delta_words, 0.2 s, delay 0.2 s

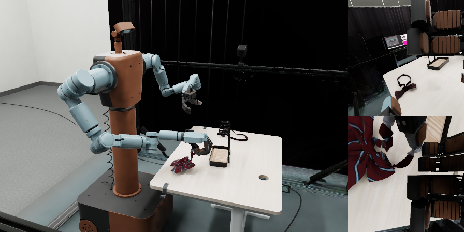R 148 682 1300, 5 100 -2, -87 5 50, 5, tips -71 -83 98, -69 -100 104, -43 -100 95, -14 -82 62, 5 -92 53. L 159 586 1846, 92 21 -33, -34 -2 -94, 133, tips -79 52 119, -112 200 97, -87 213 92, -12 82 61, 8 92 53. Camera 766, 0 34 94, 100 0 0

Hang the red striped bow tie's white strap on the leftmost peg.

R left 17 up 93 away 20 tipaway 1 cw 3 tipright 1 close 2t500500500i500500500m500500500r500500500l500500500 L left 19 up 49 near 95 tipnear 12 tipright 16 close 16t502506498i508486509m507486510r500500500
